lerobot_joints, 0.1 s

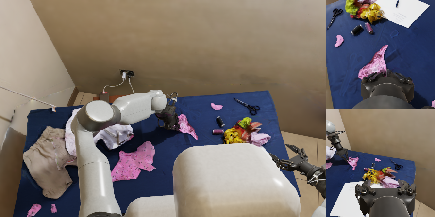R joints 83 -75 -86 116 4 -30 -79, 294 -444 187, 75 33 -58, 37 -93 -4, 89. L joints 157 79 -79 -63 -44 -1 41, 482 -48 16, -13 -42 -90, -89 46 -8, 9. Camera -8 54 1264, 44 -2 -90, -7 -100 -1
{"right_j1.pos": 83.2, "right_j2.pos": -74.7, "right_j3.pos": -86.5, "right_j4.pos": 115.9, "right_j5.pos": 4.3, "right_j6.pos": -30.2, "right_j7.pos": -78.9, "right_grip.pos": 100, "left_j1.pos": 156.8, "left_j2.pos": 78.9, "left_j3.pos": -79.4, "left_j4.pos": -63.2, "left_j5.pos": -43.9, "left_j6.pos": -1.3, "left_j7.pos": 40.8, "left_grip.pos": 10}

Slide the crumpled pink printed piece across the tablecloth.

{"right_j1.pos": 83.2, "right_j2.pos": -74.7, "right_j3.pos": -86.5, "right_j4.pos": 115.9, "right_j5.pos": 4.3, "right_j6.pos": -30.2, "right_j7.pos": -78.9, "right_grip.pos": 100, "left_j1.pos": 155.1, "left_j2.pos": 74.9, "left_j3.pos": -79.8, "left_j4.pos": -73.9, "left_j5.pos": -45.9, "left_j6.pos": 6.7, "left_j7.pos": 33.8, "left_grip.pos": 0}
